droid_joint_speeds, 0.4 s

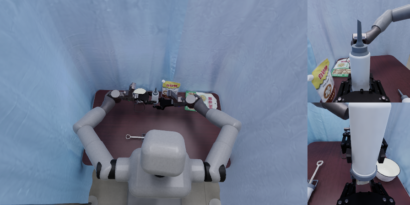R joints 77 34 -110 -67 73 -19 44, 489 23 150, 5 95 -32, 100 -5 1, 32. L joints -70 38 96 -62 -82 -24 -66, 488 25 232, -5 -100 -2, -100 5 -1, 43. Camera -124 41 1285, 48 -1 -88, 2 -100 2

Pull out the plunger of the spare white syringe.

[-0.16, -0.12, -0.01, 0.23, -0.02, -0.14, 0.03, 1.00, 0.00, 0.00, 0.00, 0.00, 0.00, 0.00, 0.00, 1.00]
